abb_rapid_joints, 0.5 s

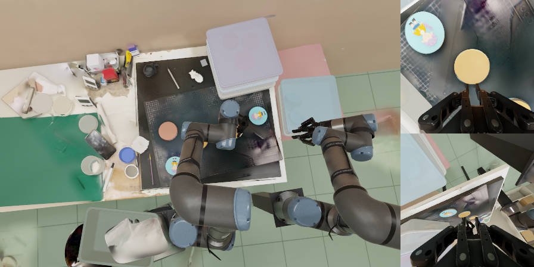R joints -113 -93 -133 -64 138 86, 330 -316 126, 8 78 -62, -90 33 29, 28. L joints -106 -109 -119 -42 90 107, 448 -15 24, 0 0 -100, -84 55 0, 22. Camera 177 140 1418, 17 -2 -98, -16 -99 -1
T_ROB_R: MoveAbsJ [-113.0,-93.2,-132.5,-64.2,138.4,85.7], vmax, fine, tool0;
T_ROB_R: g_MoveTo 27.7;
T_ROB_L: MoveAbsJ [-105.9,-109.4,-118.8,-41.6,90.3,107.1], vmax, fine, tool0;
T_ROB_L: g_MoveTo 21.5;

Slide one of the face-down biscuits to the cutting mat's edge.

T_ROB_R: MoveAbsJ [-112.8,-92.5,-132.5,-64.1,138.1,84.7], vmax, fine, tool0;
T_ROB_R: g_MoveTo 27.4;
T_ROB_L: MoveAbsJ [-105.0,-109.5,-118.7,-41.6,90.2,108.3], vmax, fine, tool0;
T_ROB_L: g_MoveTo 21.4;
